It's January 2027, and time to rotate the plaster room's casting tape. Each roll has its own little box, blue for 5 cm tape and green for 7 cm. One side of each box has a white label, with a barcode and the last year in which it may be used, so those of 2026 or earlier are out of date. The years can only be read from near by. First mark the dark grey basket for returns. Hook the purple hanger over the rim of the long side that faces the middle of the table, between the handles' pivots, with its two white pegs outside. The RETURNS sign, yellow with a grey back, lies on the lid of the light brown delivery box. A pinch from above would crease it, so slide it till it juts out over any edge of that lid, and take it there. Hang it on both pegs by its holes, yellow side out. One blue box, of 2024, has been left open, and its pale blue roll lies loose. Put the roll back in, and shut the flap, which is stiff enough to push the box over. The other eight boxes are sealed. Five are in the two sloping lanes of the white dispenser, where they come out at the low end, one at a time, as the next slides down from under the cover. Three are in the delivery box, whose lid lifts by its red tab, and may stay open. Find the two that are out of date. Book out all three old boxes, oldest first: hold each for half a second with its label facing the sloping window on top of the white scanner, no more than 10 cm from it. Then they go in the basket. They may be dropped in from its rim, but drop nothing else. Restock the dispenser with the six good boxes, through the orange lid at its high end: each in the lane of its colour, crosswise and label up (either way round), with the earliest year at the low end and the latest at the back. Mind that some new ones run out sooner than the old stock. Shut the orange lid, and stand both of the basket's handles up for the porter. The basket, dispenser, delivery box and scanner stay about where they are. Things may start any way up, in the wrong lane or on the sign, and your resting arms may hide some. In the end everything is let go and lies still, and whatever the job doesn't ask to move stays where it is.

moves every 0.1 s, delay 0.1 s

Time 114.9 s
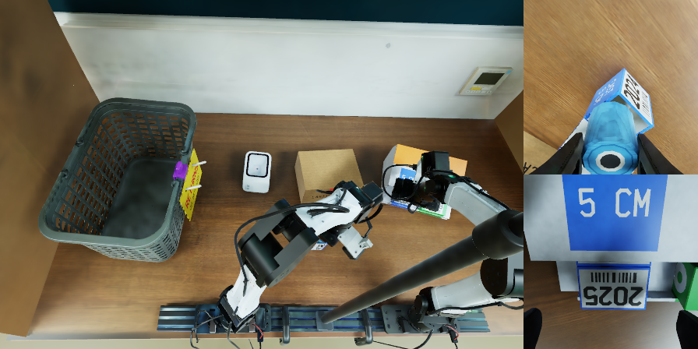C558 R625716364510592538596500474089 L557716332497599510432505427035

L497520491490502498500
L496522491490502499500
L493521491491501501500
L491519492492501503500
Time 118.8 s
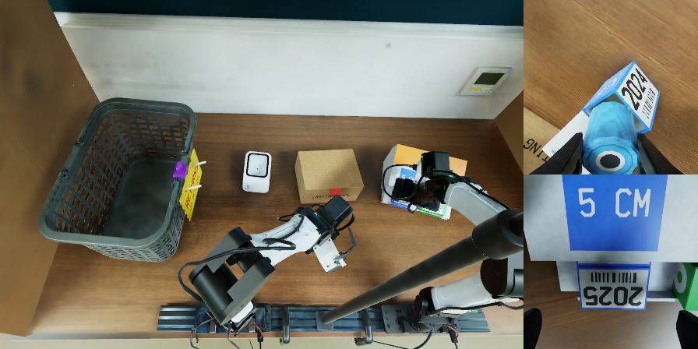C558 R625716364510592538596500474089 L552717330525593527418535456035

L503500499
L502499500
hold
hold
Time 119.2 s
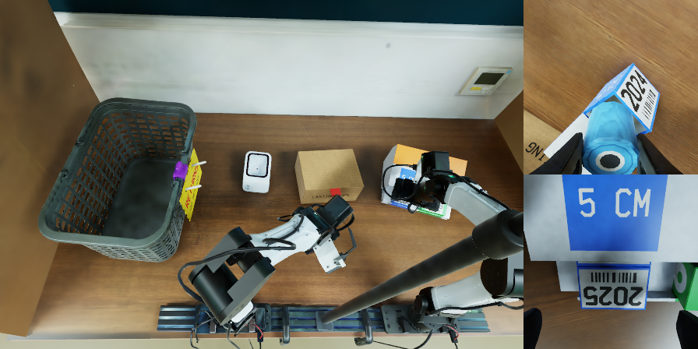C558 R625716364510592538596500474089 L552717330526593525417535457035

hold
hold
L499500501499501499500
L498500501497503498500
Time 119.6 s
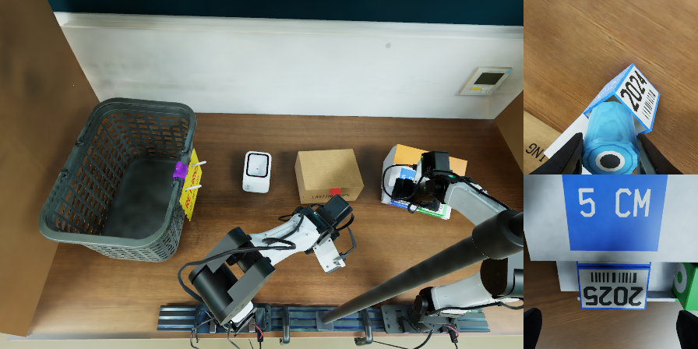C558 R625716364510592538596500474089 L552717330527593525417535457035

L498500500496505498500
L498500498496507498500
L498500497495509500500
L498500497494509501500
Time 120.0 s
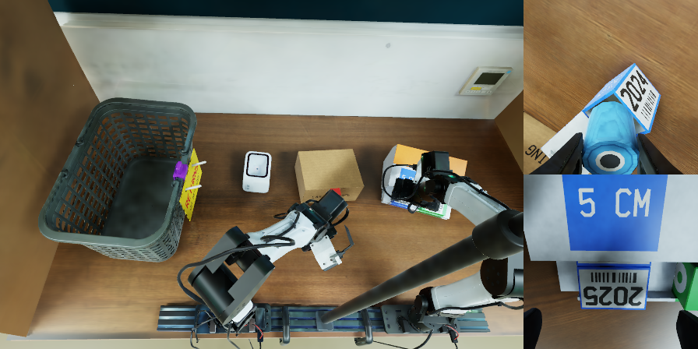C558 R625716364510592538596500474089 L551717330530593521416536459035

L502499498495509503500
L507499500496508505500
L507500500497507506500
L506500501497505507500
